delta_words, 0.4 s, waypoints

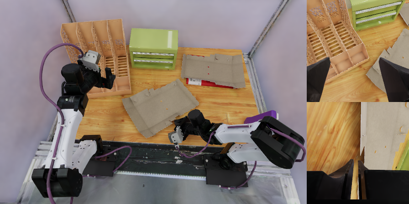R 119 866 371, -70 63 32, -37 -71 60, 10. L -216 623 512, 34 26 90, 93 0 -36, 90. Camera 895, 0 87 50, 100 0 0

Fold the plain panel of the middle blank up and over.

R left 2 up 2 away 1 tipaway 0 close 10 L right 0
